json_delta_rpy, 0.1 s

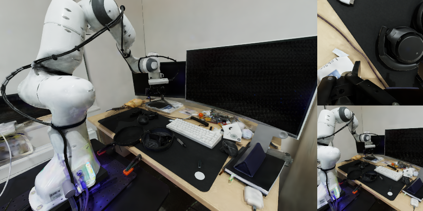R 623 88 141, 0 -1 -100, -76 65 0, 85. Camera -133 -500 444, 75 56 -34, 59 -81 -4

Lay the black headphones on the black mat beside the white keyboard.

{"done": true}
